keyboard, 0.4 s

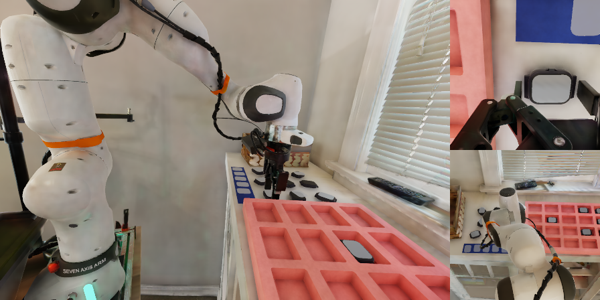R 166 267 513, 0 100 0, -7 0 100, 67. Camera 286, 2 26 97, 100 -7 0

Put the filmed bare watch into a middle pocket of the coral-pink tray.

> f1 x12
